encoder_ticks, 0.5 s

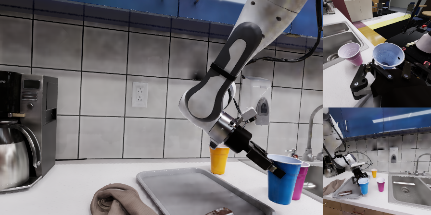R joints 11 25 1 -116 -35 91 -28, 426 -63 125, -49 -69 -53, -82 57 1, 81. Camera -78 425 316, 96 -26 -5, -25 -97 6
2176,2330,2060,729,1649,3079,1734,81

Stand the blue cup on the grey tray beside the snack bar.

2194,2339,2086,752,1639,3066,1731,81
